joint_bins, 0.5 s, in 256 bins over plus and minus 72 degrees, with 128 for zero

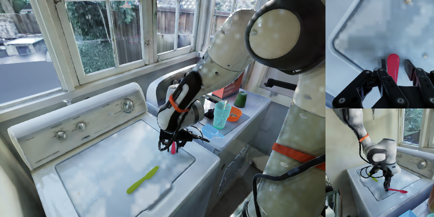R joints 8 5 -8 -150 7 154 37, 430 3 19, -3 4 -100, 69 73 1, 40. Camera 1 393 652, 66 -50 -56, -61 -80 0

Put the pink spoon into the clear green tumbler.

128 130 128 128 129 130 127 114
